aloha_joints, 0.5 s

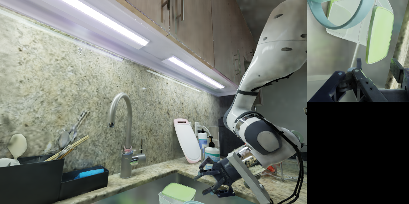R joints 15 35 -25 -127 138 136 -62, 623 -61 5, 77 26 -58, 55 20 81, 50. Camera 409 455 230, 67 -72 18, -74 -67 4
[0.256, 0.603, -0.435, -2.221, 2.409, 2.379, -1.089, 0.57]

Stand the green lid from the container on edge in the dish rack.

[0.250, 0.696, -0.410, -2.121, 2.435, 2.391, -1.045, 0.57]
